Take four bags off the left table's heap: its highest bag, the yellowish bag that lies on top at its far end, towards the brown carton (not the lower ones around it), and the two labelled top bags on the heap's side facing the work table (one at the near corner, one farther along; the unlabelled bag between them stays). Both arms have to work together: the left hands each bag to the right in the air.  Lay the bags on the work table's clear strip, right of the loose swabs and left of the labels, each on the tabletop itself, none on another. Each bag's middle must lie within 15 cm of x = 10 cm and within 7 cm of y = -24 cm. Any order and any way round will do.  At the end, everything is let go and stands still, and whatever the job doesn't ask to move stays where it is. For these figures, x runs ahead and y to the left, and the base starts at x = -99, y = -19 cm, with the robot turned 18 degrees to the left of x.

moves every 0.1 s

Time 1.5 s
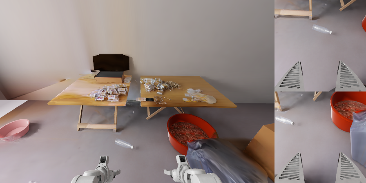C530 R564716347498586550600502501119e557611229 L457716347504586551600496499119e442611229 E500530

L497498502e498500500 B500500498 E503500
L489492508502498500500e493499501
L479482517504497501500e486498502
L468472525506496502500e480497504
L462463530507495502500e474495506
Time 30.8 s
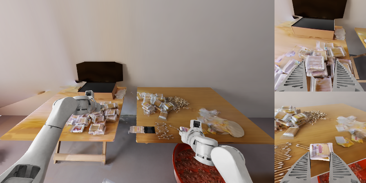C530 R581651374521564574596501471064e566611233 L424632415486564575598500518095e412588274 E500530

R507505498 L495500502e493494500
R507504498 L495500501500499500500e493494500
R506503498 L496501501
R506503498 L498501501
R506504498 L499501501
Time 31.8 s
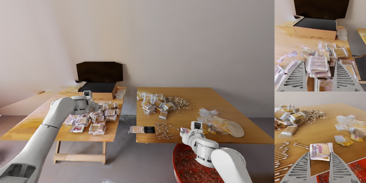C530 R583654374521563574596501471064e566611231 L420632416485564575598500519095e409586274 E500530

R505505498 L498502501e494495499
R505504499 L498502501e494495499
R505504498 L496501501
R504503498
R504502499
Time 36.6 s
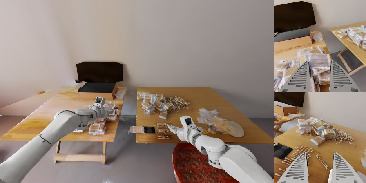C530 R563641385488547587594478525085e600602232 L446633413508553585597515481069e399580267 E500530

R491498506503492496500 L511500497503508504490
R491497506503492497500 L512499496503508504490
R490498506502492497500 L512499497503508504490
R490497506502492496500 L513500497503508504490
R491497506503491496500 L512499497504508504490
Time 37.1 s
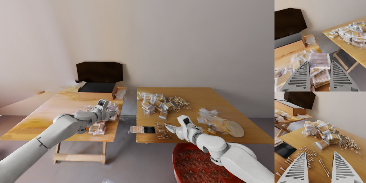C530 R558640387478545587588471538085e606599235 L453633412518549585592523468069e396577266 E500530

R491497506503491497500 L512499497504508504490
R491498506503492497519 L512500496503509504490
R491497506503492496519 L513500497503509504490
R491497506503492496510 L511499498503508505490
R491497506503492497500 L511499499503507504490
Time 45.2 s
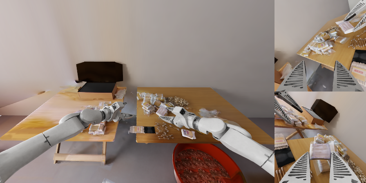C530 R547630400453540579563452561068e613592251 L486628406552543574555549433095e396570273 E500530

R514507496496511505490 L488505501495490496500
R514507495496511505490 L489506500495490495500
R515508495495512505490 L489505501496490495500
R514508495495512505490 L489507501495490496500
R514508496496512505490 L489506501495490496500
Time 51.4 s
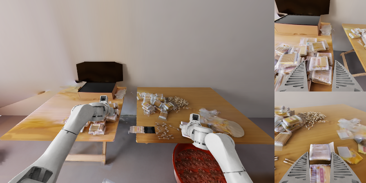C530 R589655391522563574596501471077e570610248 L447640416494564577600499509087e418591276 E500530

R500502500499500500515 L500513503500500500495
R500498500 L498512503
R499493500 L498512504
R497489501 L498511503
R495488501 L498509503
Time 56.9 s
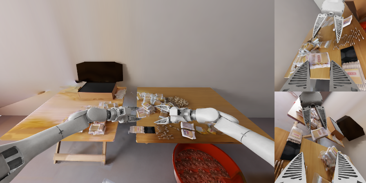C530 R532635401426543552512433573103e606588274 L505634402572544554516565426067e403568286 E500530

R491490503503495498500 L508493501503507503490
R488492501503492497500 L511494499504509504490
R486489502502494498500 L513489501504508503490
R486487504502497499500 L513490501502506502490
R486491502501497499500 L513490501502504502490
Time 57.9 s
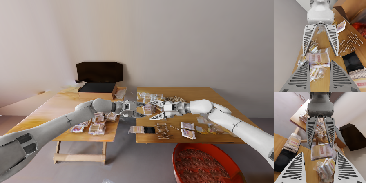C530 R522627402423545545501429571103e603586281 L515627402577546545499571429067e407565293 E500530

R498499501
hold
hold
hold
hold
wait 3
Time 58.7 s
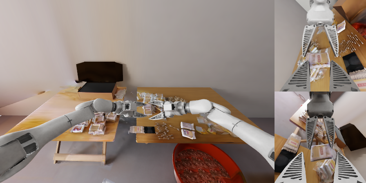C530 R522627402423545545501430571103e603586281 L515627402577546545499571429067e408565293 E500530

R500499501500500500460
R501497501500500500460
R501498501500500500465
R500499500500500500481
R500499500500500500481
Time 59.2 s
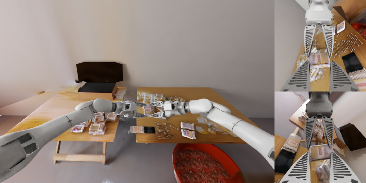C530 R522627402423545545500429571067e603586281 L516627402577546545499570429067e408565293 E500530

R500499500500500500481
L499499501500499500530
L498500501500499500530
R503500500 L495500500500500499521
R507500500 L493502499
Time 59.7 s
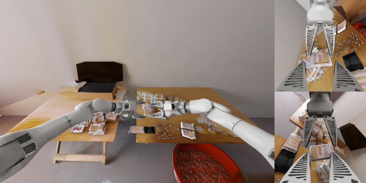C530 R522627402423545545500430571067e603586281 L514626402577546545500571429094e407565293 E500530

R511499500 L489502500
R513498500 L487502500
R515498501499502502490 L485502501499497499500
R515498502499504503490 L485503502498495499500
R515502500498507503490 L485504502497494498500
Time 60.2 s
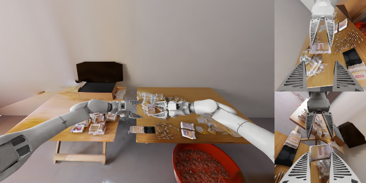C530 R529626402424544547504430572067e605585279 L508626404575545548505570428094e404564290 E500530

R515503500497509504490 L485503502497492497500
R516505500496510504490 L485505502497490496500
R517505500496511505490 L485507502496489496500
R516505499496512505490 L485507502495489496500
R516507499496512504490 L486506503496490496500
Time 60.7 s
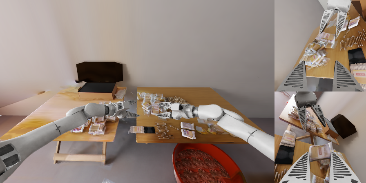C530 R536627403430541559524435573067e610587269 L500626407569542559523565428094e400566285 E500530

R516507499496512504490 L487506503496490496500
R516507499495511505490 L487506503496490496500
R515508498495511505490 L487506504496489496500
R516507499496512505490 L487507504496489496500
R515507499496512504490 L488507503496490496500
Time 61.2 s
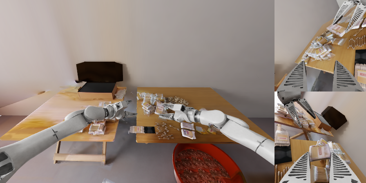C530 R544628404440540570544443570067e614588261 L493627410559540570542558431094e399569280 E500530

R515508499496511504490 L488506504495490496500
R515507499496511505490 L488506505495490496500
R515507499496511505490 L490505505496490495500
R515507499496511505490 L490505505496489495500
R515507499496512505490 L491506504496490496500
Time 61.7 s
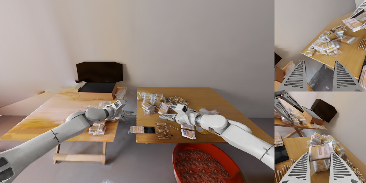C530 R551630405452539578561451562067e614590255 L486628414548541578560550437094e399572278 E500530

R514508499496512505490 L491506504496490496500
R513508499495511505490 L491505505496490495500
R514507499495511505490 L491506505496490495500
R514506500496511504490 L491506506496490496500
R514508499496512505490 L492505506496490496500
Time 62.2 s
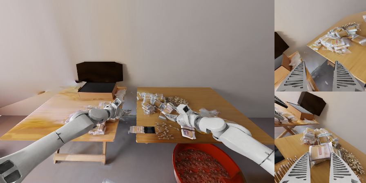C530 R559632405465542584577461551067e612593252 L480629419535542584575541448094e402576278 E500530

R514507500496512505490 L492504506496490495500
R513508499496511505490 L492505505496490495500
R513506500496511505490 L492506505496489495500
R513507500496511505490 L492507506496489495500
R513507500496512505490 L492507506496490495500
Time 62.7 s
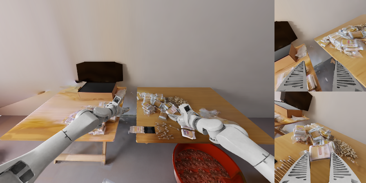C530 R565634406478544587588470538067e607597251 L475630422523544587586532460094e407580279 E500530

R513507500496512505490 L491506506496490495500
R513507500496511505490 L491506506496490495500
R513507500497511505490 L492506506496490495500
R513506501497511505490 L492505507496490495500
R512507500496511506490 L492505508496490495500
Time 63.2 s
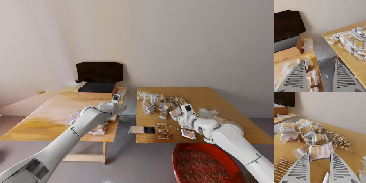C530 R573638406493549587596480519067e598602252 L467632427509548587595522478094e415585282 E500530

R512506501496512505490 L492504508496490495500
R512506501497512505490 L493504508496490495500
R512506502497511506490 L493504508496490495500
R512507501496511506490 L493504507497490495500
R512506501496512505490 L493503507497490495500
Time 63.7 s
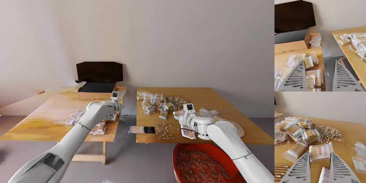C530 R580641406507554584599489499067e587605256 L461634431496553585599513496094e423587286 E500530

R511507502497511505490 L493505507496490495500
R511507502497511505490 L493504508496490495500
R512508501496511505490 L494504508496490495500
R510508501496511506490 L494503507497490495500
R509508502497511505490 L494503507497490495500
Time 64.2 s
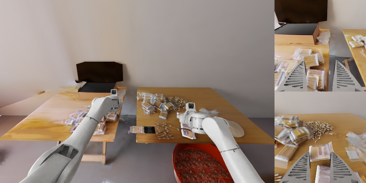C530 R586645407518560578598497480067e576606262 L455636435485559579599506515094e432586292 E500530

R504505501498506503490 L498502505498494497500
R504504501499504503490 L499500505499496497500
R508506501499505502490 L494502505498494497500
R507506501499504502490 L494502505498494497500
R507504501500503502490 L497500505499496497500
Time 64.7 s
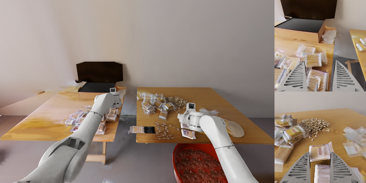C530 R589648407521563575596500473067e571606265 L452637437480563575597502525094e436583296 E500530

R508504501 L496501504500497498500
R507505501500502501490 L496501504500497499500
R507505501 L495502503499497499500
R506504501 L495501503
R506503501 L496500503e504502500
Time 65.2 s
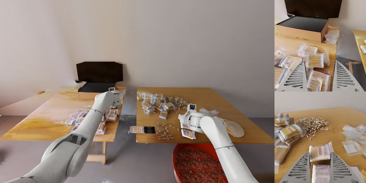C530 R591651407522563574596501471067e572606265 L448638438477564573596501529094e438582297 E500530

R507503501 L496501503e504502499
R507503500 L500504501
R506504500 L498503500
R506504500 L496501501
R505503499 L496501501
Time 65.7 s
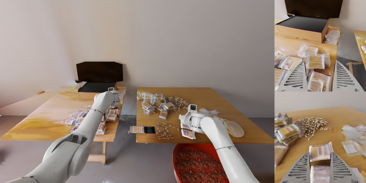C530 R592652408522563574596501471067e572606265 L448639439478564573596500529094e438582297 E500530

R504503499 L495501501
R504504499 L495501501
R504504499 L495500501
R504504499 L496500501
R503504499 L496500501
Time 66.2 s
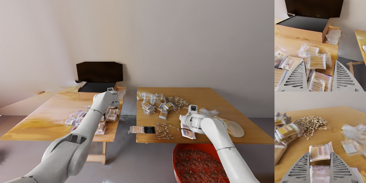C530 R593653408522563574596501471067e573606264 L447640439478564573596500529094e438582297 E500530

R503504499 L496500501
R503504499 L495501501
R503504499 L495501501
R502504499 L495501501
R502504500 L496501501
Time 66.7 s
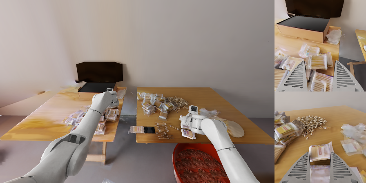C530 R594654408522563574596501471067e573606264 L445640439478564573596500529094e437582297 E500530

R502504500 L496500501
R502503499 L496500501
L497500501
L498499501
L498499501
L498499501
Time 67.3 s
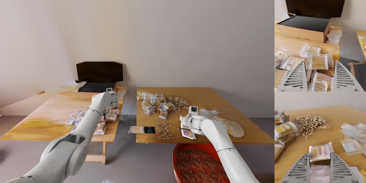C530 R594655408522563574596501471067e573606264 L445640439478564573596500529094e437582297 E500530

hold
hold
hold
R500501500500500500520 L500506502500499499490
R500502500500500500520 L499512503500499499490
R500503500499500500515 L501512503500500500495
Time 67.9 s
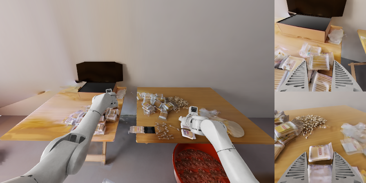C530 R594655408522563574596501470084e573606264 L443643440477564573595500530084e437581298 E500530

R500498500 L501511503
R500492501 L502511504
R498489501 L501510504
R497488501 L502509503
R495488501 L502506502
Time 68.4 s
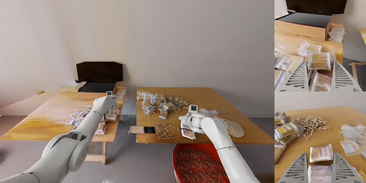C530 R593652407523564574596500471084e573606265 L443648442477564573595500530084e437580299 E500530

R494489500 L503504501
R491489500501499500500 L503502501500501500464
R490489500 L503502500500501500464
R492494499 L503502499500500500484
R490497498500497499500 L502499499500500500485
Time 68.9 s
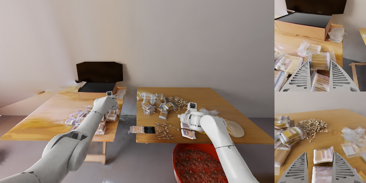C530 R590647408522562575596500472084e572606265 L443648442477564574595500530064e438579300 E500530

R489496499501495499500 L503497499499500500485
R490496498501493498500 L506494497499500500485
R490496498502492497500 L509490496
R491497498502492496500 L512491494
R493496498502492496500 L513494492
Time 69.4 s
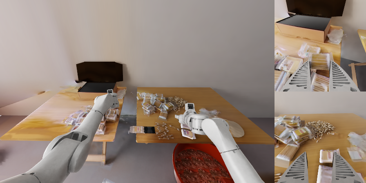C530 R585645407516559579598497483084e577606261 L444644441476564573595500530064e438580299 E500530

R492496498503491496500 L514496491500502500490
R492496499503492496500 L515497491500504500490
R492497498502492496500 L515498490501506501490
R492496499503491496500 L514498490501507503490
R492496499503491496500 L513501489501508504490
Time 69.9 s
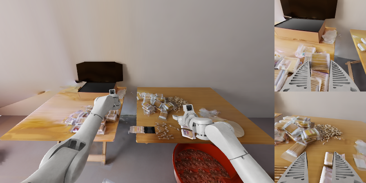C530 R579643407505554584600490500084e587606256 L451640438481561577597502522064e436585294 E500530

R492497498503492496500 L513500489502510504490
R492496499503492496500 L511500489502510504490
R491497499502491496500 L510501488502510505490
R492497499502491496500 L511501489503510505490
R492497499503492496500 L510502489502510505490
